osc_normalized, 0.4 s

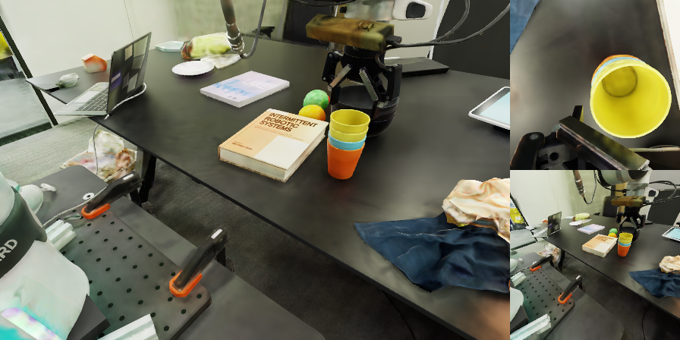R 594 -96 153, 0 0 -100, 15 99 0, 91. Camera 40 -310 412, 61 53 -58, 65 -76 -2

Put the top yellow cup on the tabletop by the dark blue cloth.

[0.000, -0.001, -0.076, 0.000, 0.000, 0.000, -0.99]
